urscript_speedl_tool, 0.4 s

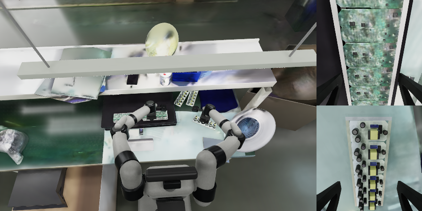R 341 1266 614, 1 100 1, 41 -1 91, 74. L -55 1231 629, 1 100 -1, 7 -1 -100, 77. Camera 1323, 0 87 50, 100 0 0

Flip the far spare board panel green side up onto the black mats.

speedl(in_tool([-0.004, -0.005, 0.023, 0.00, 0.00, 0.00]), a=5) # right
rq_move(44) # right
speedl(in_tool([-0.002, 0.001, 0.004, 0.00, 0.00, 0.01]), a=5) # left
rq_move(29) # left
